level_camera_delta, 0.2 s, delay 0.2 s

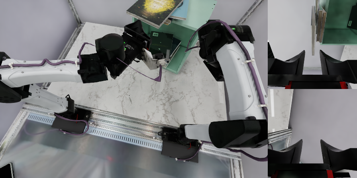R 390 414 256, 78 62 10, 59 -77 23, 51. L 23 316 389, 60 0 80, 0 100 0, 41. Camera 717, 0 91 42, 100 0 0

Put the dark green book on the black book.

R500499498500500500499 L504500507500500500501
